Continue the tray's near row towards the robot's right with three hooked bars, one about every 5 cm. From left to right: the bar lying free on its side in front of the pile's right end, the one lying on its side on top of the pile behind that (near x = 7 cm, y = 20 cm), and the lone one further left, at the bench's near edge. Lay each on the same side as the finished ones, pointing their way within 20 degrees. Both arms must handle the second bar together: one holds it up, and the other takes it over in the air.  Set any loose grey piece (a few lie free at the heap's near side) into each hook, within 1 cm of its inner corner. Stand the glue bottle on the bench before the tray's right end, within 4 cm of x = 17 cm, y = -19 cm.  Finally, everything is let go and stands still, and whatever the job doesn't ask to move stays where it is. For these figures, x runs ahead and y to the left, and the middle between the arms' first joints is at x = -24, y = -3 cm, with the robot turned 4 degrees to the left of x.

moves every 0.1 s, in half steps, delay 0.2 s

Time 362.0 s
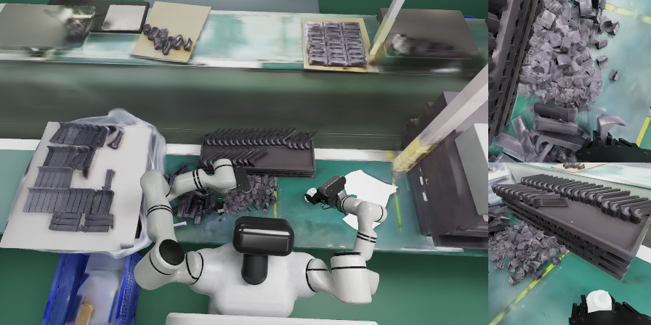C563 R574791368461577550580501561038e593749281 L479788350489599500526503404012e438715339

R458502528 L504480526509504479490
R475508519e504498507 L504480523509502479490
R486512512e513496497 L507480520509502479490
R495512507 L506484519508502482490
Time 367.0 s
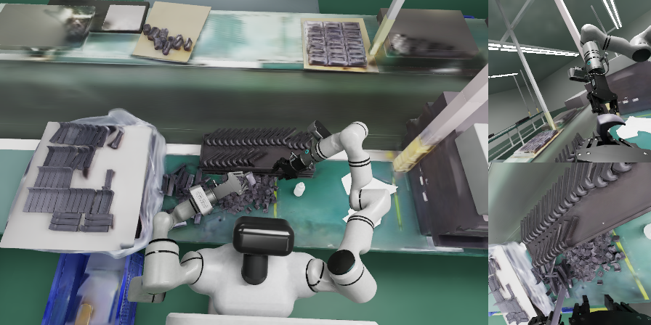C563 R534743367441581499571551452032e596710330 L512738363586492551549542424011e434750270

R473472502484514509500 L506492498
R479480500485512507500 Le476494503
R483484499490508506500 Le470492505
R484486500491506505500
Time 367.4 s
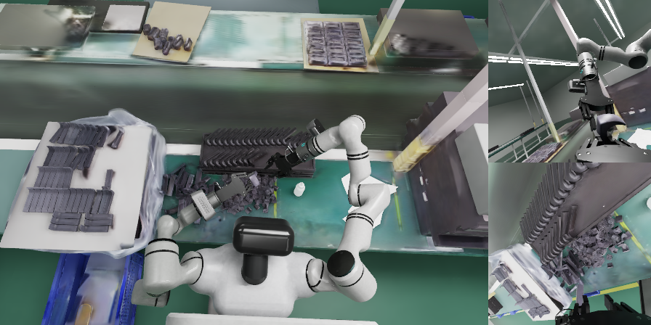C563 R528737366435576494560547435032e594706332 L514735362584484551553542426011e437750268

R486488502491506505500
R487488501491506505500e506490500
R486488499493506504500e507488499 Le473490505
R489486502493506504500 Le468490506
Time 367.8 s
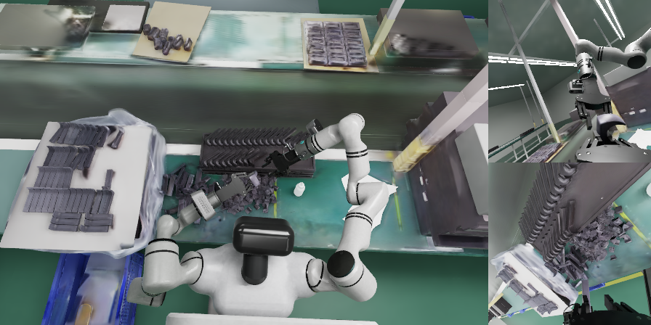C563 R525735366432573492555544429032e593705333 L514735362585484551552542426011e434749269

R493490501495504504500
R497496500
hold
hold
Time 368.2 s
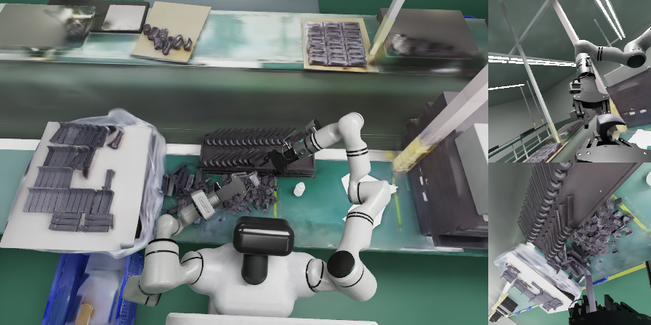C563 R523733366430571491552542425032e594704333 L514735362585484551553542426011e431748269

hold
hold
hold
hold
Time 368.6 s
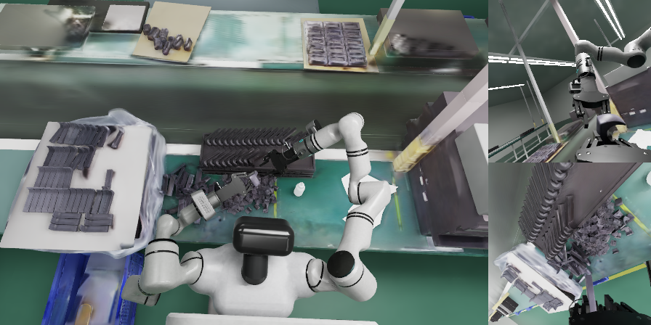C563 R523733366430571491552542425032e594704333 L514735362585484551552542426011e430748269

hold
R486512499
R476524497
R483520496
R485518498
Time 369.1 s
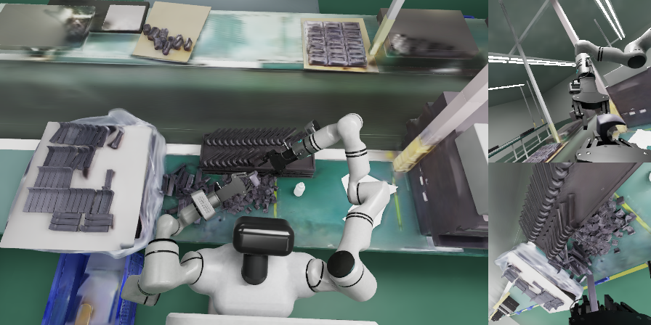C563 R521734366430571492551542425032e593705333 L514735362585484551553542426011e430748269

R483518499
R483520496
R487516498
R493510498
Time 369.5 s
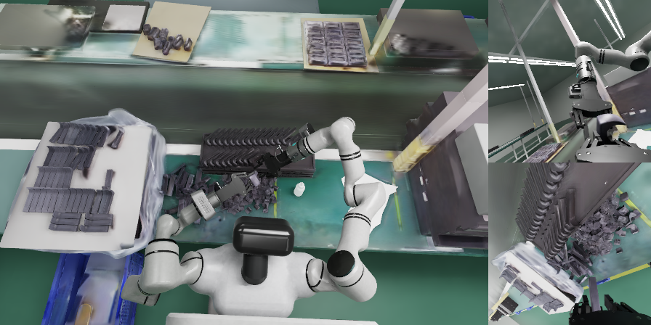C563 R518737366430570491551542425032e592708333 L514735362585484551553542426011e430748269

R494510500
R492512499
R490514498
R492512499
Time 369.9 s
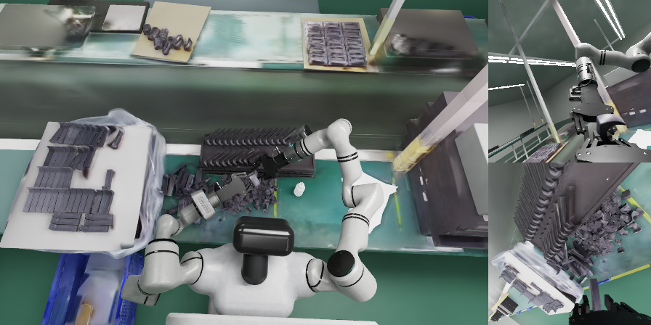C563 R516739365430570491551542425032e591709332 L514735362585484551553542426011e430748269

R494510500
R497506500502500499468
R500504500502500499468
R502502499502500499480
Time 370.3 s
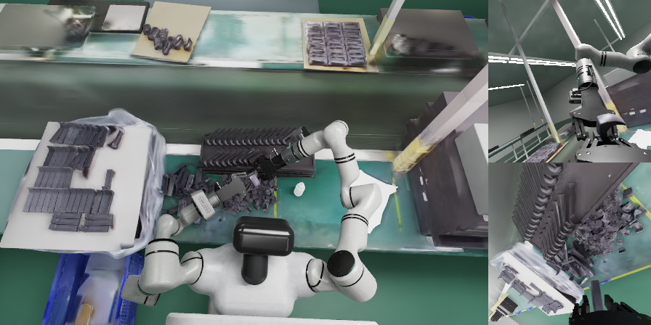C563 R514741365430570492551542425026e590711332 L514735362585484551553542426011e430748269

R503502500499500498488
R501502502499500498488
R501502502500500500488
hold
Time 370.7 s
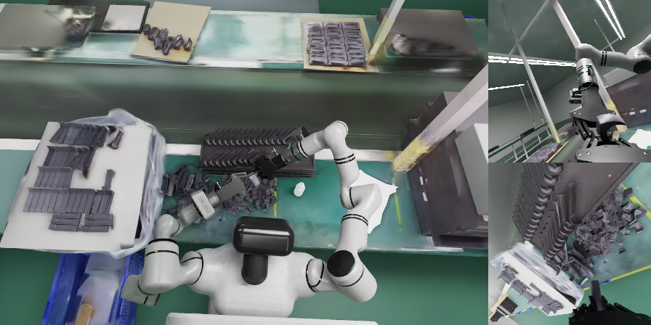C563 R514741365430571492551542425012e590711332 L514735362585484551553542426012e430748269

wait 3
L500500500499500498516
L500500500499500498516
L500500500500500500513
hold
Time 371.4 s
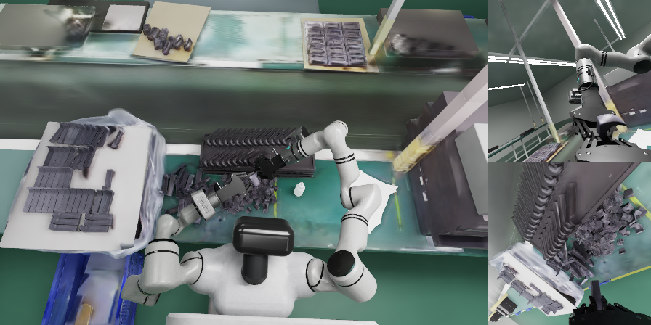C563 R514741365430571492552543426012e590711332 L514735362585484551553542426018e430748269

hold
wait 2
L475506487
L449514475497498500500
R507510515504504489490 L438532490489494502500
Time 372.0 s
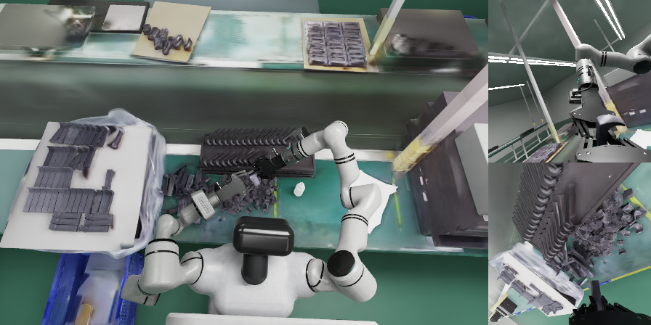C563 R514741365430571492552543426012e590711332 L514735361585484551552542426026e430748269

R516518528510506478490 L443544507481492503500
R520520538515506474490 L454552527476488505500
R520520541515508474490 L465554539473486505500
R516516534511506480490 L477542531481490506500
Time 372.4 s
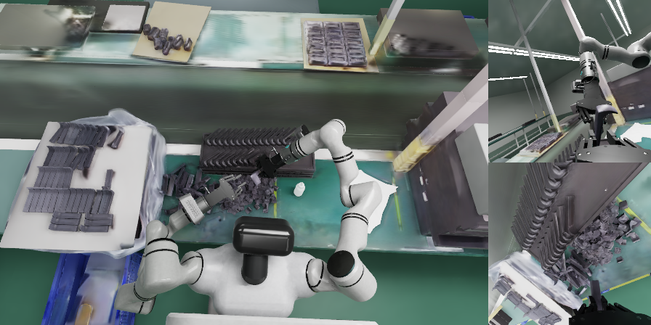C563 R517744369437578496554540426012e589708333 L503741361582489556556535425026e427745264

R516516534511506480490 L478542530481490506500
R520520541515508474490 L473550536474486507500
R515514532511506480490 L480538528481490506500
R515514535511506480490 L478536527480490507500
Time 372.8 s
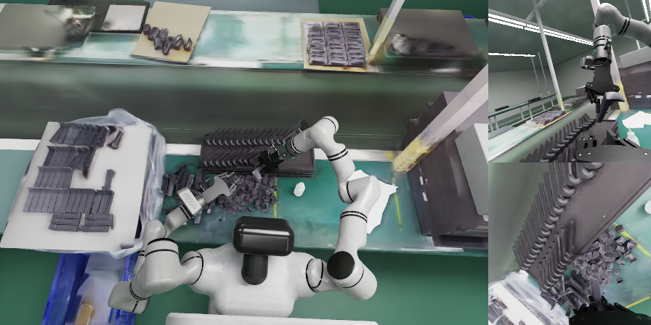C563 R521749376451587506556537426012e587704335 L497751368577502564562523425026e422743265

R522522544513508473490 L474550534473486508500
R513514531510504481490 L478534524484490509500
R509514529510504481490 L480532520484492509500
R521524543515508471490 L474542525474486510500
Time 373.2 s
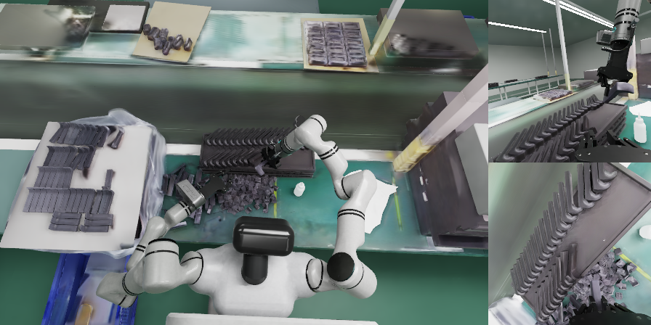C563 R525752383466593515558533426012e583701337 L493760375571517569568512428026e413737271

R522526550516508467490 L464548532472484514500
R521524548516508467490 L461540531478486517500e431350674
R521524548518510469490 L457534532476484518500
R519524550518508469490 L465532527472482514500
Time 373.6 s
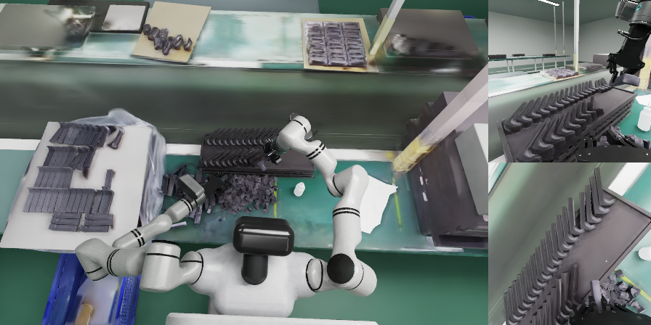C563 R530757392487596525560528425012e576698338 L489770378563534570575500433026e399721290

R521526548515508468490 L470532518471482512500
R518526548515508468490 L472530511471482512500
R514532541515506471490 L474526504471482512500
R510536533513506475490 L474524501471482512500
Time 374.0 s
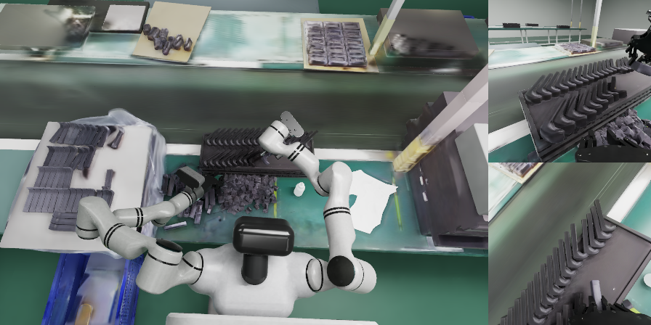C563 R536763402511593536561522424012e565697339 L481778381549555568583494444026e399702313

R504544520507502486490 L476520494472480511500e528456542
R496546511503500495490 L478516490474480512500e528464532
R497528503 L479516476469478511500
R497508500 L478510472471478512500
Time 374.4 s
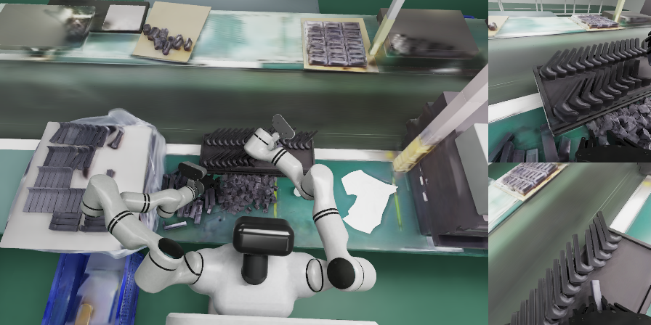C563 R539771408525587542560519423012e555700337 L476784380535572560590491458026e406691324

L481504466474480512500
L483502459474480512500e526480520
L482498449474478512500e520492514
L484498439474476512500
